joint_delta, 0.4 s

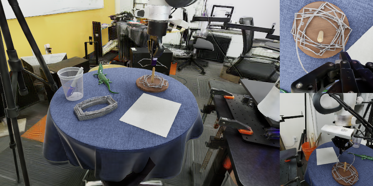R joints -11 9 -2 -139 1 148 -44, 479 -111 132, 0 1 -100, -47 88 1, 1. Camera 413 556 378, 15 -84 -52, -98 -21 6

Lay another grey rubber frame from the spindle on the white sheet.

R577466566421479545589499
